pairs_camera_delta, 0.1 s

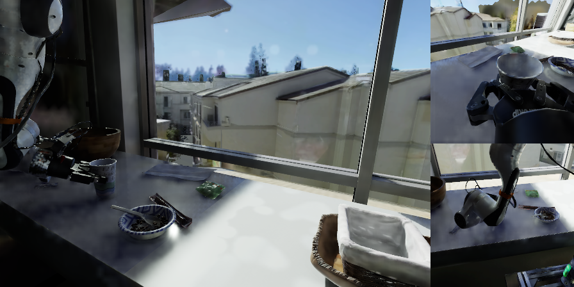R -385 117 824, 88 28 38, 33 21 -92, 78. Camera 374, 2 -98 -22

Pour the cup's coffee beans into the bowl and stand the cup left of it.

position x=+21 y=-31 z=-18 rotation rx=+9.8 ry=+3.4 rz=+4.5 grip=+1
